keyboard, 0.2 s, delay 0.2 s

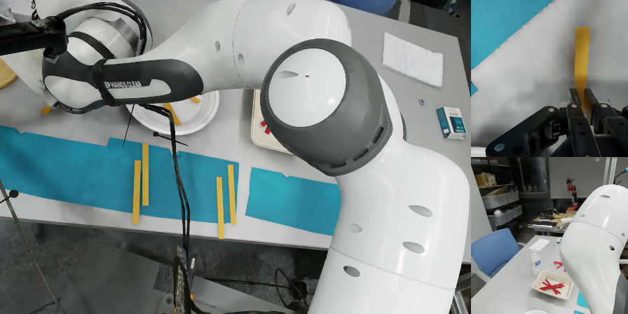R -91 826 464, -2 100 1, -76 -2 65, 11. Camera 865, 29 88 38, 95 -31 0

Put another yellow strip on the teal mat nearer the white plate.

> d14 f1 s24 q5 x11
